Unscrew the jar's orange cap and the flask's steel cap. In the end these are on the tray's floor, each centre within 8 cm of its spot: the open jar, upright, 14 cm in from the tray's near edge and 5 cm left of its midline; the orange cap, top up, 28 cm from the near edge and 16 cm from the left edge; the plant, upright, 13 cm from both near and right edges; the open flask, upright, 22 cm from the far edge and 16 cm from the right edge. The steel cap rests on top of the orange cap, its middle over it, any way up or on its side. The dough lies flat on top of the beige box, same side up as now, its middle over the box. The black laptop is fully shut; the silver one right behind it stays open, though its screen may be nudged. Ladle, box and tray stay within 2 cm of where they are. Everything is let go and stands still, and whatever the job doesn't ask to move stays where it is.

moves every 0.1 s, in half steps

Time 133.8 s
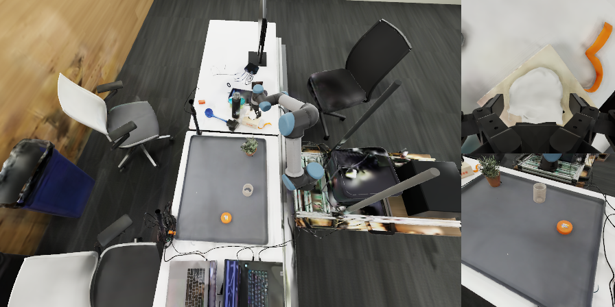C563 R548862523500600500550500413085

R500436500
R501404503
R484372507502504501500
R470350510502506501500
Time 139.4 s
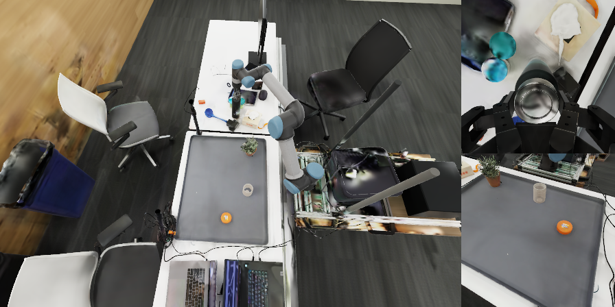C563 R510816531500600500528500404053

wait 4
R499484502
R499470502
R499436502
R500406500
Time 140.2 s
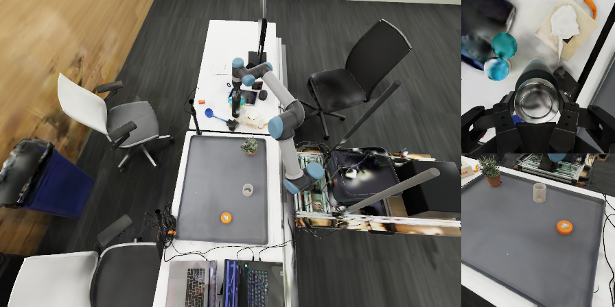C563 R510811531500600500528500404053

R494388487498504499490
R489376474498510499490
R484392465498514499490
R481412460498516499490
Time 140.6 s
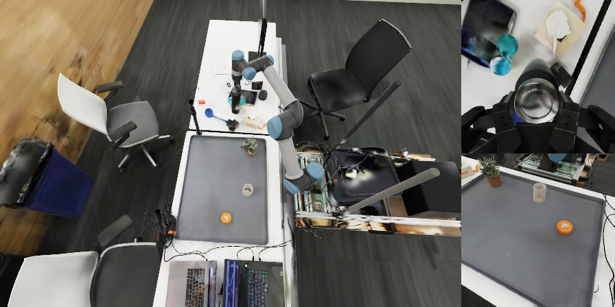C563 R509796529500600500525500403053

R485446468498512499490
R487472478498508499490
R492492488
R493502495
